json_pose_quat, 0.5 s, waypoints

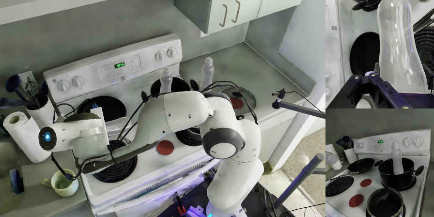R 483 305 261, 37 -53 -77, -75 32 -58, 67. Camera -173 477 1147, 51 -39 -76, -61 -79 0
{"arm": {"position": [0.483, 0.305, 0.261], "rotation": [0.029, -0.475, 0.810, -0.341], "gripper": 0.067}}

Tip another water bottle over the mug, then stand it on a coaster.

{"arm": {"position": [0.491, 0.372, 0.192], "rotation": [-0.120, -0.578, 0.718, -0.369], "gripper": 0.028}}
